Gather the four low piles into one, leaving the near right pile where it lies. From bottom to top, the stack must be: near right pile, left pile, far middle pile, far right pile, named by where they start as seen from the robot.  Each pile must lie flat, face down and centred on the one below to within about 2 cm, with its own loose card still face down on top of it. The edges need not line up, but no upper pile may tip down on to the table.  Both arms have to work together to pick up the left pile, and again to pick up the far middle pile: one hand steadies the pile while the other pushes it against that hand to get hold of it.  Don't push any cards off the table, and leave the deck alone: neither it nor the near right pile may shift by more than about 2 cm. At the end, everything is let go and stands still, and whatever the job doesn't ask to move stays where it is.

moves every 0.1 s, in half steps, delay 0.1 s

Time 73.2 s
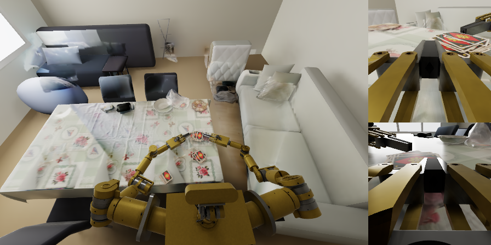C552 R546789443413514546547498588000e634757335 L512788444577514562562502422000e418756324

R499472498504500511500 L501468497503500491500
R497480499500500508500 L502474499502500493500
R497486499500500506500 L504480499502500493500
R497492499 L503488497
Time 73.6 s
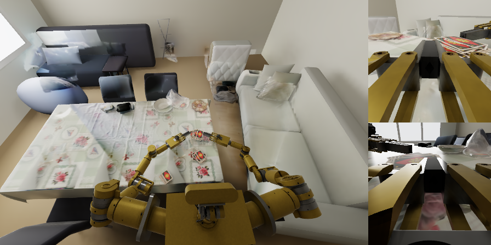C552 R546784443412507547547500588000e633757335 L512782444578508562562501422000e418757323

L504496499
hold
hold
hold
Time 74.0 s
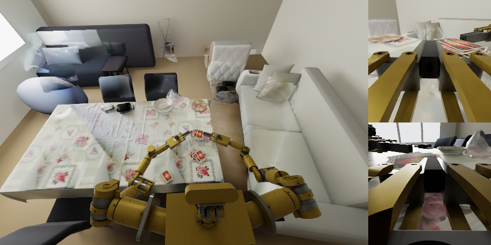C552 R546784443412507547547501588000e633757335 L512781444578507562562500422000e418757322

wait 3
R499498496 L503498495
R498498492 L503498491
R498500486 L504500486500502500500
R499500482500502500500 L505502484
R499500477 L504500480498504501500
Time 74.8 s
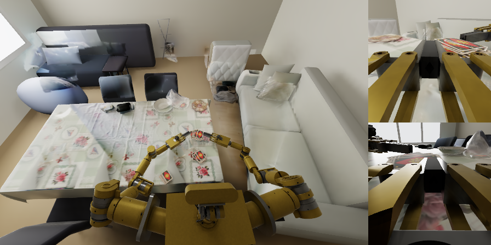C552 R547783441412506547547500588000e634758332 L512781443578507562562500422000e417758321

R497502471500502500500 L505500475
R497502471 L504502474
R499504469500502500500 L506502471500504500500
R501504468 L506502471
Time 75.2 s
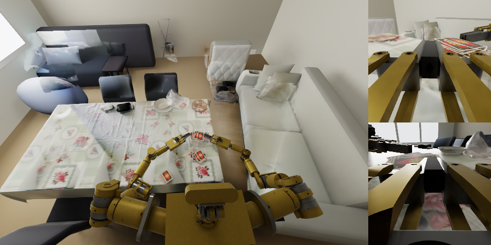C552 R547783437413507549549500587000e636762325 L513781438579508561561500421000e415759318

R500502466500502500500 L504500474
R498502467 L504502472500504500500
R497502471501502502500 L504504474
R500502473 L503500476
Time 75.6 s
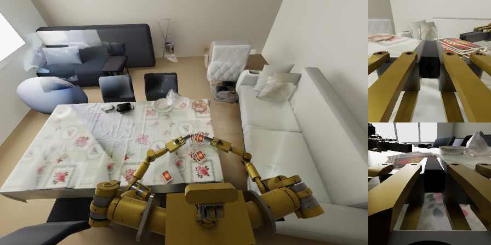C552 R547784430414506550551500586000e637765317 L513781433581508559559500419000e413761314

R499502471498502501500 L504500474500504500500
R499502469 L506502471
R499500469500502500500 L504502474
R501502468 L504502472499504498500
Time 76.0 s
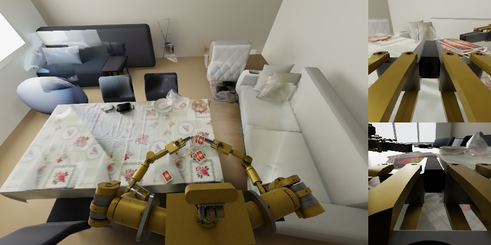C552 R548784425415506552552500585000e638767310 L514781428581507558558501418000e412762311

R499502471 L505502475
R498500473500502500500 L504500478
R500500473500504500500 L504500474498502501500
R501502468 L506502471498504501500
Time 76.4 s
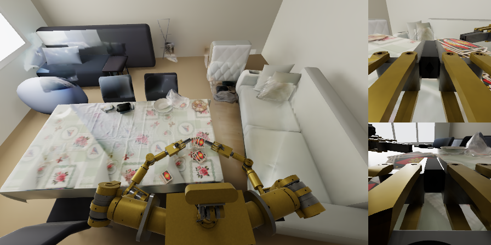C552 R548784419416506553554499584000e639768303 L514781423582507556556500417000e410763308

R499502469498502501500 L506502471
R499502471 L504502472500504500500
R500500473 L503502476
R500500473500502500500 L504500478
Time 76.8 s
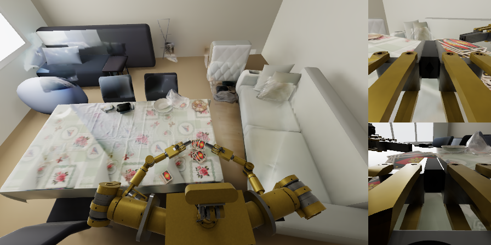C552 R549784413417507555555500584000e639769295 L515781418584507554555500416000e408764304

R499500471 L504500474500502500500
R499502469501504502500 L506502471500504500500
R499502471 L504500472
R499500469 L504500472498504501500
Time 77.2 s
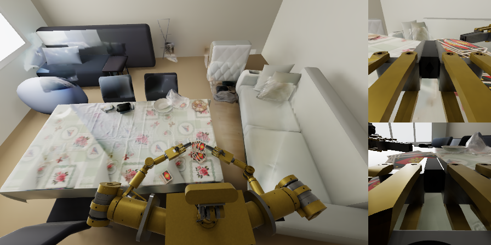C552 R549784408418506557557499582000e639769288 L515781413584507553553501415000e407765301

R500500473498502501500 L505502475
R501502475 L503502476
R499502471500502500500 L504502474499504498500
R501502470 L506504471
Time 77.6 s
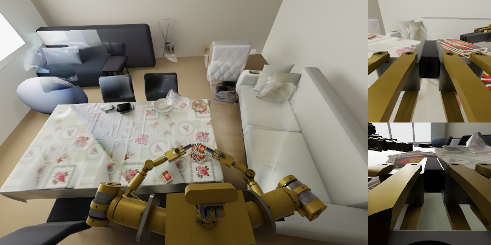C552 R549784402419507558558500582000e639768282 L516781408585508552552500414000e405766298

R500500473498502501500 L503502476
R501502475 L505504475498502501500
R500504473500502500500 L505506475499504503500
R499506475 L505508475
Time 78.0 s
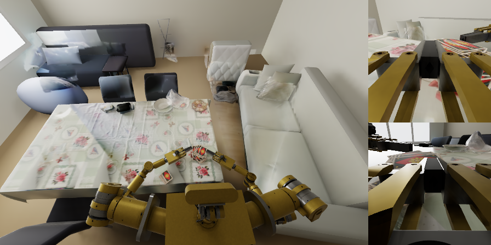C552 R550785397420507559559500581000e639767275 L516781403586508550550500414000e404766295

R499506477498502501500 L504510478
R500506481 L505512482498502501500
R499506484500502500500 L505510484497504503500
R500508485 L504510486
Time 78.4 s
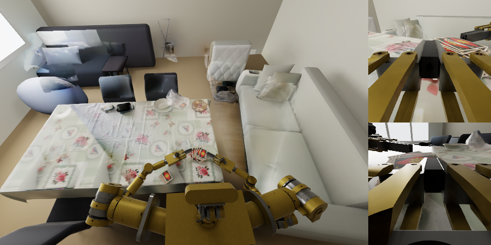C552 R550786393420508560560500580000e638766270 L517784399587509549549500413000e403766293

R498506488 L502510487
R499506490 L502510487
R500506492498502501500 L503510491499502503500
R500506492 L504510492
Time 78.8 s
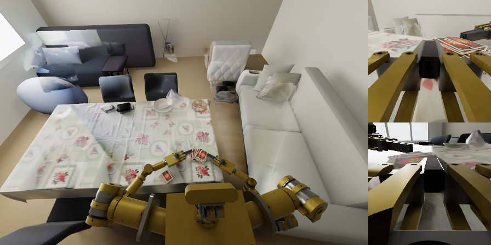C552 R550788390421508561561500579000e637766268 L517785397587511548548500412000e403766292

R498506492 L504508492499500503500
R499506496 L502508493
R499506496 L502508493
R499506496 L503510495498502501500
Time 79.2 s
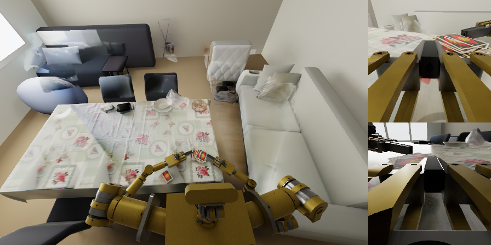C552 R550789389421508561561500579000e636765266 L517788396587513548548501412000e402766292

R497508499499500498500 L503512495497502503500
R500504500 L501508497
R502498499 L499502498
R504500499 L497502499
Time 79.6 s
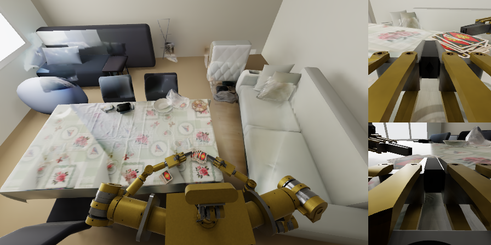C552 R550790389421509561561500579000e636765266 L517790396587515547548500412000e402766292

R504500499 L497504499
R506500498 L496502501
R508500498 L492500502
R510492499 L488490502
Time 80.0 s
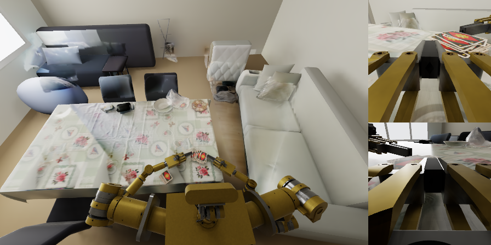C552 R551790388421508561561500579000e636765266 L517790395588514546547499412000e401766292

R514484498 L486482502
R518464497 L483462505
R522446495 L481446506
R533438492502500499540 L466436506503500501540
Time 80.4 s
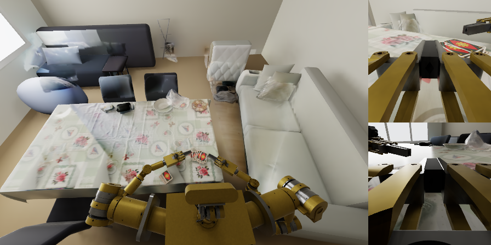C552 R554783388421508561561501579000e641764265 L514784396588514546547498412000e398766293

R543434489502500499540 L455432510502500499540
R548436487501500497540 L449434511503500501540
R550438487501500497540 L447434512503500501540
R543450489501498497540 L457444511503500501540
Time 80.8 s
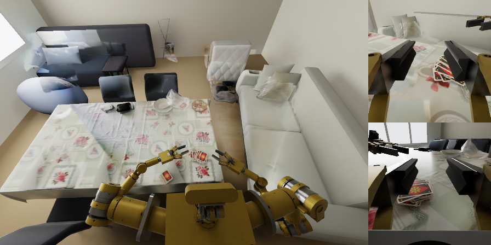C552 R562769386421507561561501579048e652762262 L506770397588514546547498411048e390764294

R532462490501498497536 L466454511501500502536
R517480495501500497520 L481474506502500499519
R506498498501500497508 L493492504502498499507
hold
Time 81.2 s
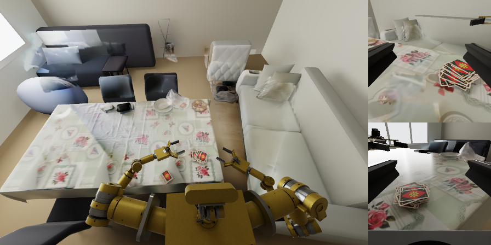C552 R568762384421508560561500580089e660760261 L500762399588514546547499412089e386762296

hold
hold
hold
hold
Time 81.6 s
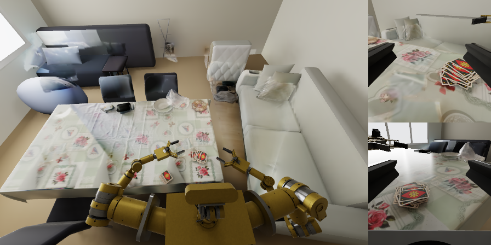C552 R568762384421508560561500580089e660760261 L499762399587514547547499412090e386762295

hold
hold
hold
hold
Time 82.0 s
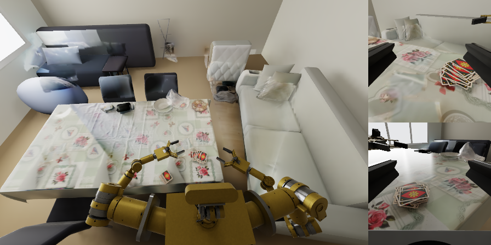C552 R568762384421508560561500579089e660760261 L499762399587514547547499412090e386762295

hold
hold
hold
hold
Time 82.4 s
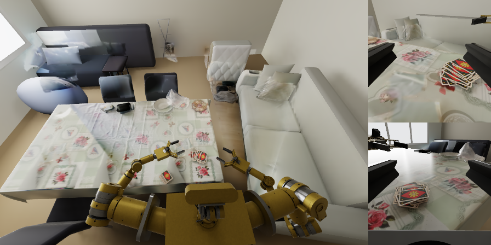C552 R568762384421508560561500579089e660760261 L499762399587514547547499412090e386762295

hold
hold
hold
hold
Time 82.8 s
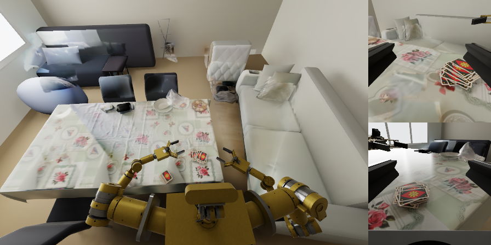C552 R568762384421508560561500579089e660760261 L499762399587514547547499412090e386762295

done
